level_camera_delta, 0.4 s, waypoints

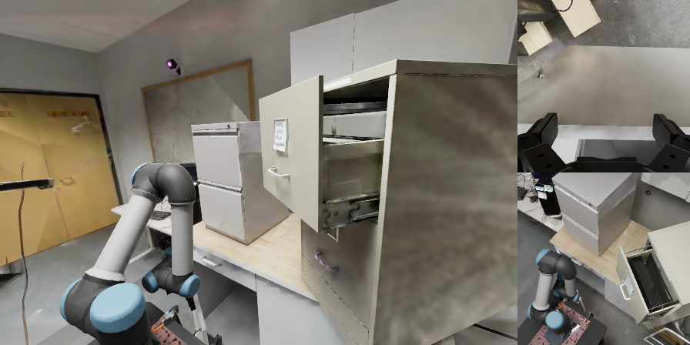R -363 806 824, 11 99 6, -46 0 89, 85. Camera 669, -1 23 97, 100 6 0

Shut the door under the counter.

R494522497500500500500
